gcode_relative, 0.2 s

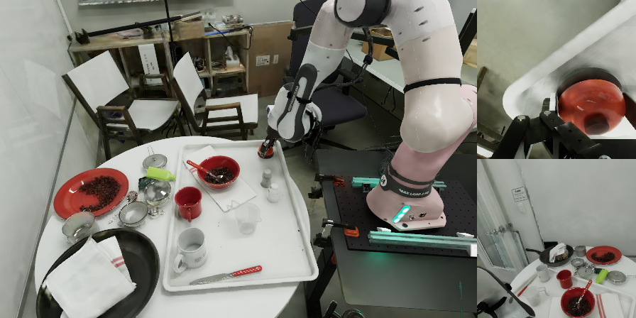R 389 -337 22, 21 -13 -97, 50 87 -1, 65. Camera 444 570 778, 6 -74 -67, -100 -8 0

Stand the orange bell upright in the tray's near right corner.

G91 G1 X0.2 Y0.4 Z-0.6 A0.0 B0.0 C0.0 S25.4
